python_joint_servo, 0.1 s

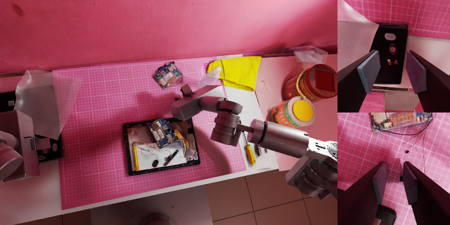R joints 147 -93 4 56 42 -60 -132, 519 -135 18, 37 14 -92, 34 -94 0, 23. L joints -119 -80 136 -94 -28 107 36, 415 324 60, 0 1 -100, -100 -9 0, 40. Camera 317 78 743, 21 -21 -95, -18 -97 17
right.servo_j([2.569, -1.623, 0.076, 0.979, 0.725, -1.047, -2.303])
right.gripper.move(0.023)
left.servo_j([-2.069, -1.389, 2.375, -1.647, -0.495, 1.866, 0.633])
left.gripper.move(0.040)

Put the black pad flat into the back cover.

right.servo_j([2.618, -1.704, 0.079, 0.850, 0.853, -1.118, -2.342])
right.gripper.move(0.022)
